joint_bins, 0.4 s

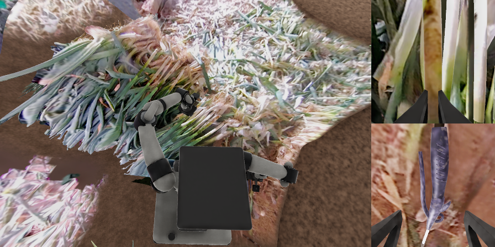R joints -3 88 -57 -99 -99 -22 -8, 133 -420 108, -1 0 -100, 7 100 -1, 67. L joints -96 21 -93 -76 119 56 9, 445 35 460, 10 -17 -98, -55 -83 9, 10. Camera -199 39 1558, 46 1 -89, 3 -100 0

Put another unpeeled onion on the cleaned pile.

128 128 128 128 128 128 128 192 119 117 110 127 141 119 120 17
